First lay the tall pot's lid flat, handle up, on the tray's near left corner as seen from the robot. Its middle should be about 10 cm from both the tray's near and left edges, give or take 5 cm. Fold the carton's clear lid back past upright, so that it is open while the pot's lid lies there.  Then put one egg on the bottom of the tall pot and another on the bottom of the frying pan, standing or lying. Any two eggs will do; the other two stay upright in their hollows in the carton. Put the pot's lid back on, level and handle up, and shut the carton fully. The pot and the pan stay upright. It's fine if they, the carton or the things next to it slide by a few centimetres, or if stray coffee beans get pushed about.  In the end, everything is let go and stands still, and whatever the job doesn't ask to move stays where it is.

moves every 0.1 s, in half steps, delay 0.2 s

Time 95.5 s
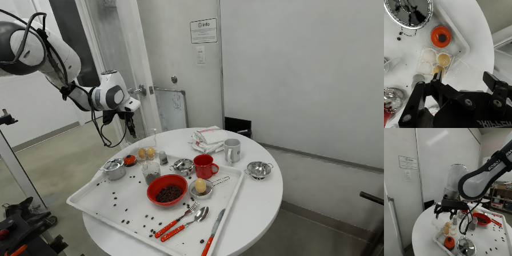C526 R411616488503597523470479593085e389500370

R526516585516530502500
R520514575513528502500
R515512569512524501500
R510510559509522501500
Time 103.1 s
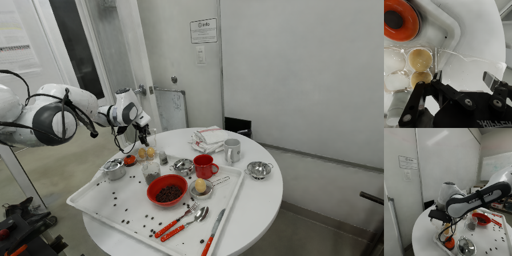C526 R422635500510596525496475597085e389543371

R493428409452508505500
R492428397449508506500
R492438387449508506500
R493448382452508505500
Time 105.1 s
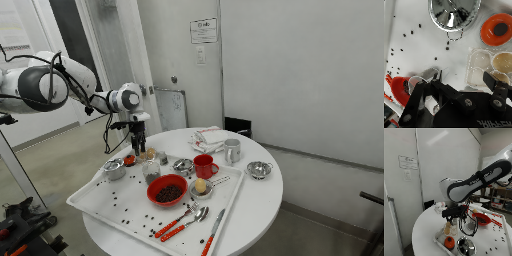C526 R421632458500594466499534594085e391522373

R503418495
R503396507509500501500
R501386516522500501500
R497386518530502502500
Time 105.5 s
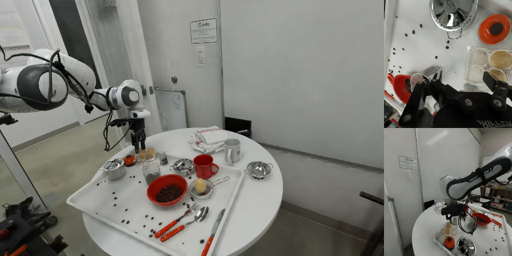C526 R422626460500595468500532595085e392517373

R492390511534502504500
R485408497528502505500
R483428486521504508500
R482454473511504508500
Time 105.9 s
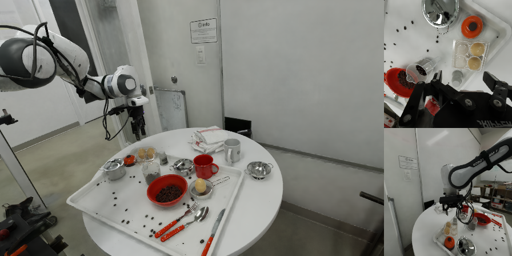C526 R424611469503599486499514599085e391504370

R483474468504504508500
R486486468501504506500
R487490474500504507500
R489490477498504506500
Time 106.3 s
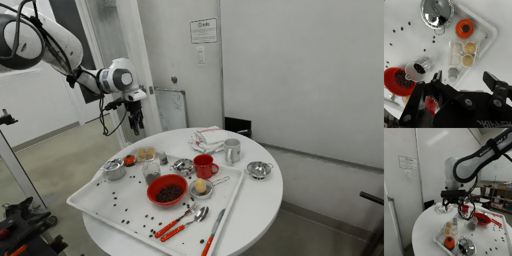C526 R423607469503600492499508600085e391495368

R491488479498504506500
R494488481
R497492483
R499496487
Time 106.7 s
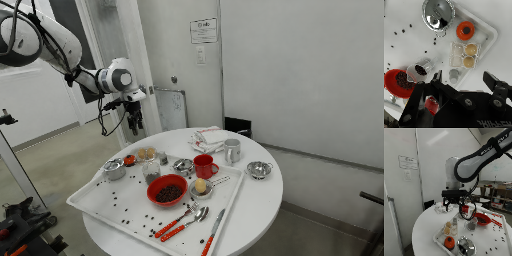C526 R421606468501600492500508600085e391493367

R500502493
R501504498
R502504501
R502504504
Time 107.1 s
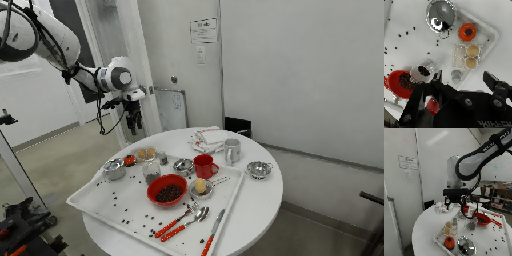C526 R421605466499600491500509600085e391491366

R502502504
R502502504
R502502504
R502502504
R502502504
R502502504
R501502506
R501502506
R499502504
R501502506
R501502506
R502502504
R502504501
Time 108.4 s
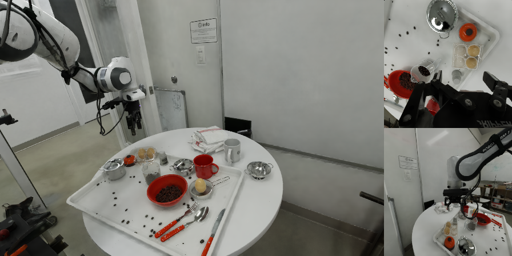C526 R421605466500600491500509600085e391491366

hold
hold
hold
hold
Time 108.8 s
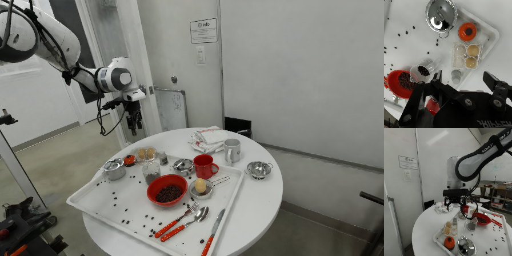C526 R421606466500600491500509600085e391492366

hold
hold
hold
hold
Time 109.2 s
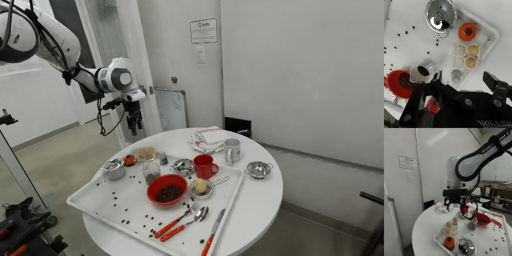C526 R421606466500600491500509600085e391492366

hold
hold
hold
hold
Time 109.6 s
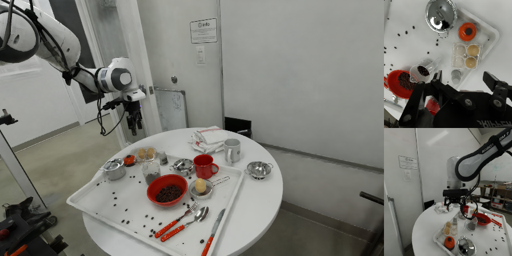C526 R421606466500600491500509600085e391492366

hold
hold
hold
hold
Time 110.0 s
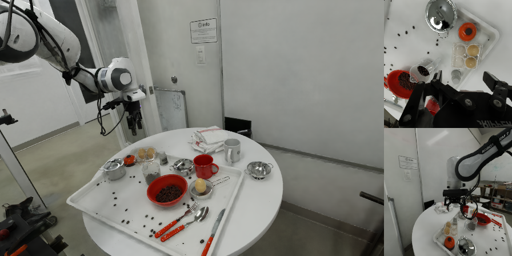C526 R421606466500600491500509600085e391492366

done
